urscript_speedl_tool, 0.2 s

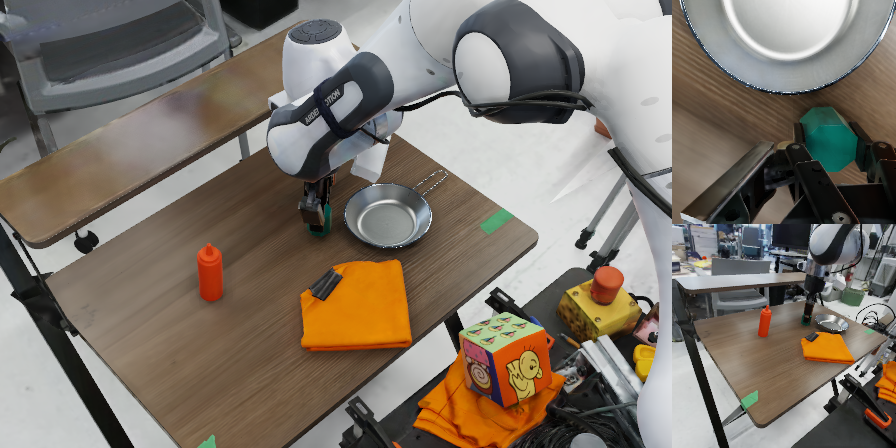R -26 1002 925, 0 100 0, -20 0 -98, 38. Camera 1030, 0 74 67, 100 0 0

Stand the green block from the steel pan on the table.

speedl(in_tool([-0.018, 0.002, -0.061, 0.00, 0.00, 0.00]), a=5)
rq_move(255)
